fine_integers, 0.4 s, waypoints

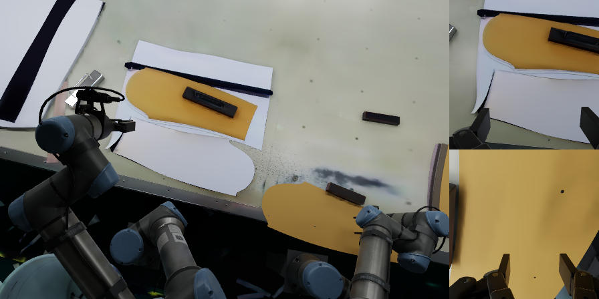R 210 -491 82, -5 39 -92, -100 -8 2, 52. L 371 392 411, 47 0 -88, 3 -100 1, 88. Camera 84 10 1261, 28 5 -96, 16 -99 0
21010,-49067,8162,-20924,19307,4453,5204,37091,39197,41139,30418,452,7596,8759

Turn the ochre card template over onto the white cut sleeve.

12099,-47588,8081,-18967,14492,3369,5191,37091,39197,41141,30418,452,7597,8760
